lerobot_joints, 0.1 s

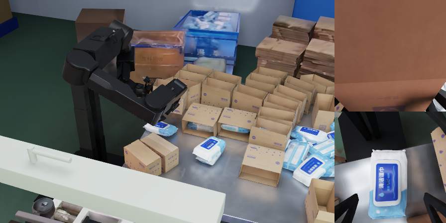R joints -68 2 89 -81 -1 85 -2, 289 69 106, -42 11 -90, 21 98 2, 99. L joints -23 -45 -58 126 32 66 23, 211 229 102, 98 4 -18, 3 -100 -1, 88. Camera 866 -1466 1253, -28 78 -56, 94 34 0
{"right_j1.pos": -68.0, "right_j2.pos": 1.8, "right_j3.pos": 89.0, "right_j4.pos": -81.5, "right_j5.pos": -1.4, "right_j6.pos": 85.4, "right_j7.pos": -2.2, "right_grip.pos": 99, "left_j1.pos": -22.9, "left_j2.pos": -44.8, "left_j3.pos": -58.0, "left_j4.pos": 125.9, "left_j5.pos": 31.9, "left_j6.pos": 66.2, "left_j7.pos": 23.3, "left_grip.pos": 88}

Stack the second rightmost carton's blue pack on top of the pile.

{"right_j1.pos": -66.9, "right_j2.pos": 1.7, "right_j3.pos": 96.8, "right_j4.pos": -79.6, "right_j5.pos": 1.7, "right_j6.pos": 78.1, "right_j7.pos": -7.5, "right_grip.pos": 100, "left_j1.pos": -22.9, "left_j2.pos": -44.8, "left_j3.pos": -58.0, "left_j4.pos": 125.9, "left_j5.pos": 31.9, "left_j6.pos": 66.2, "left_j7.pos": 23.3, "left_grip.pos": 82}
